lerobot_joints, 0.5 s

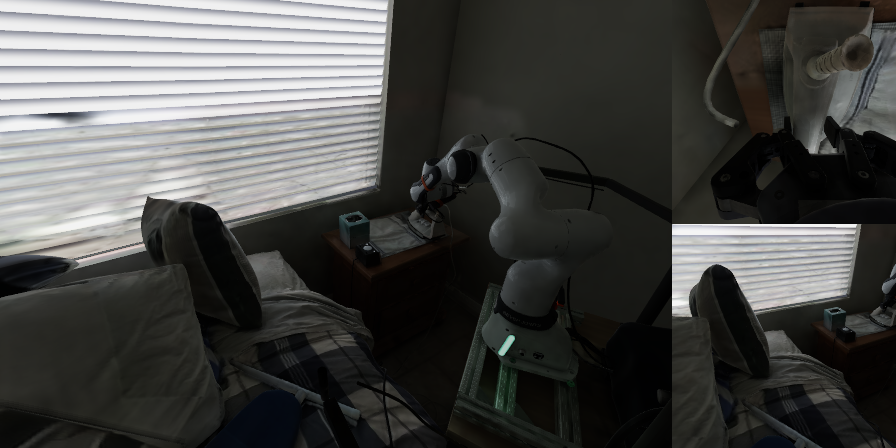R joints -53 65 -6 -69 -9 156 -15, 440 -709 95, 9 -39 -92, 52 80 -29, 44. Camera 98 761 816, 45 -75 -48, -86 -51 0
{"j1.pos": -53.3, "j2.pos": 65.0, "j3.pos": -5.5, "j4.pos": -69.5, "j5.pos": -9.5, "j6.pos": 156.4, "j7.pos": -15.1, "grip.pos": 51}

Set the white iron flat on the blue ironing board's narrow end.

{"j1.pos": -46.7, "j2.pos": 49.5, "j3.pos": -9.7, "j4.pos": -90.4, "j5.pos": -11.8, "j6.pos": 162.2, "j7.pos": -9.2, "grip.pos": 4}
